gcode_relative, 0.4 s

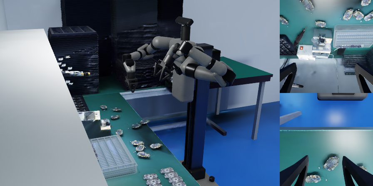R 298 -165 138, -3 1 -100, 4 100 1, 52. L 279 237 344, 55 -3 -84, 5 100 1, 89. Camera 950 1680 829, -34 -88 -34, -93 36 0

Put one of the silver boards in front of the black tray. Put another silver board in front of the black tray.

T1 G91 G1 X-1.0 Y58.5 Z-11.2 A-0.2 B-2.7 C3.8 S55.1
T2 G91 G1 X0.0 Y0.0 Z0.0 A0.0 B0.0 C0.0 S90.0
